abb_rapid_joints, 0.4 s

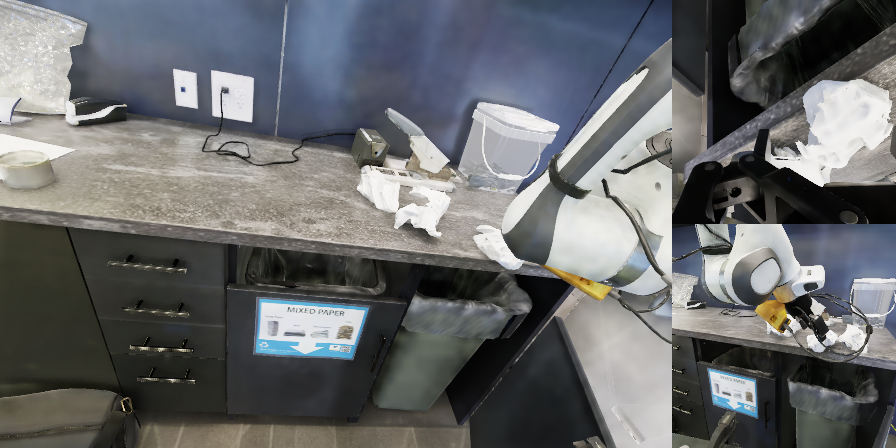R joints 1 25 -13 -146 22 208 17, 534 -212 76, 50 -35 -79, 72 67 16, 88. Camera 121 341 391, 81 -25 -53, -18 -97 18
MoveAbsJ [0.6,24.6,-13.2,-146.2,22.4,207.8,16.6], vmax, fine, tool0;
g_MoveTo 87.8;

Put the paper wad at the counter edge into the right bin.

MoveAbsJ [7.7,27.0,-14.4,-144.0,34.3,210.3,18.8], vmax, fine, tool0;
g_MoveTo 88.1;
